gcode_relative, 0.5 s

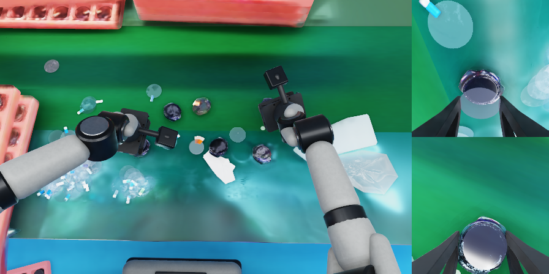R 604 -267 37, 56 25 -79, 40 -92 0, 46. L 498 69 43, 1 0 -100, -98 19 -1, 39. Camera 257 -121 794, 32 2 -95, 1 -100 -2

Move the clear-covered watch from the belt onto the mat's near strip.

T1 G91 G1 X-12.0 Y8.6 Z7.7 A0.2 B0.0 C0.8 S41.0
T2 G91 G1 X-0.2 Y-0.2 Z-0.4 A-0.2 B-0.2 C-0.3 S33.6
